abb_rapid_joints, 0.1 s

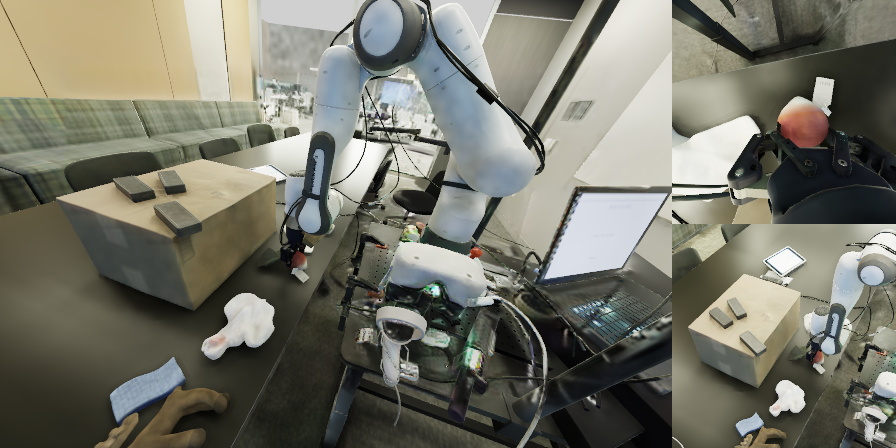R joints 3 42 -2 -139 3 182 10, 439 4 35, 0 -2 -100, 19 98 -1, 72. Camera 196 563 595, 17 -83 -53, -95 -29 15
MoveAbsJ [3.4,41.7,-1.7,-138.5,3.1,181.6,10.2], vmax, fine, tool0;
g_MoveTo 72.3;

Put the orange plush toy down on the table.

MoveAbsJ [2.0,42.3,-0.4,-137.6,3.7,181.1,10.2], vmax, fine, tool0;
g_MoveTo 32.8;
